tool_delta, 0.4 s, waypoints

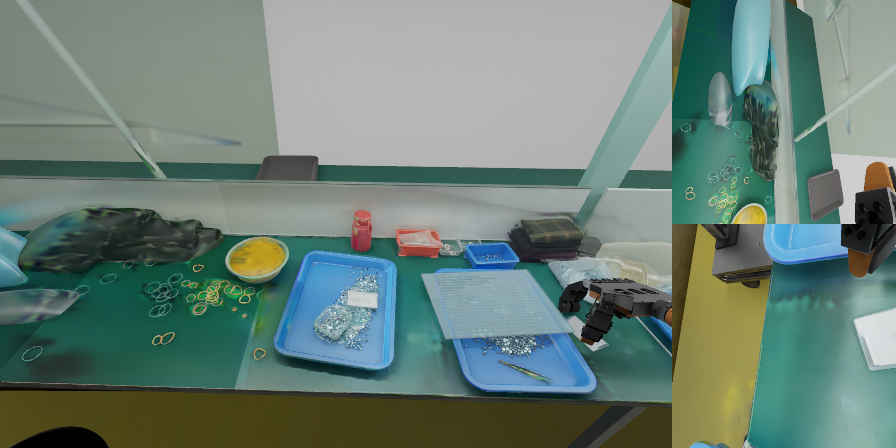R 651 707 505, -23 92 -31, -57 -39 -72, 108, tips -94 -60 160, -146 -173 144, -124 -195 140, -38 -90 41, -19 -109 34. L -652 -9 700, -5 81 58, -60 -49 63, 49, tips -96 74 149, -102 123 152, -77 141 150, -38 91 41, -19 109 34. Base. Camera 1549, 0 59 81, 100 0 0

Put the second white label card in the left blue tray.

R500497506500500500499t500500500i499499500m500501497r500500500l500500500 L500500500500500500499t500499501i500500500m500499500r500500501l500500500 B500500500
